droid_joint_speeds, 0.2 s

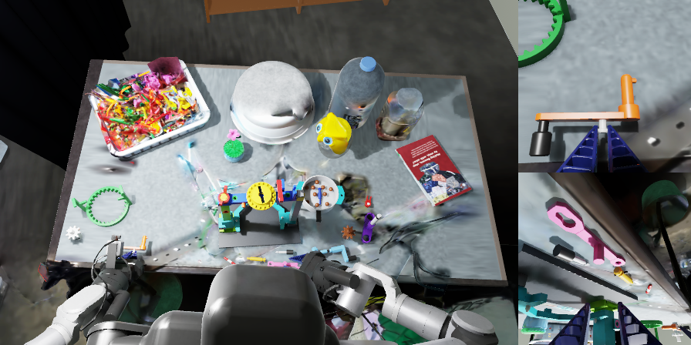R joints -23 -63 62 -114 -35 25 97, 288 -115 84, 32 49 -82, -85 53 -1, 27. L joints 15 62 -32 -104 -26 22 2, 299 375 52, 72 -3 -70, -1 -100 3, 11. Camera 39 -12 1326, 40 0 -91, 5 -100 2

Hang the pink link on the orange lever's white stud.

[0.32, 0.16, -0.19, 0.14, 0.24, -0.11, 0.12, 0.74, 0.00, 0.00, 0.00, 0.00, 0.00, 0.00, 0.00, 1.00]
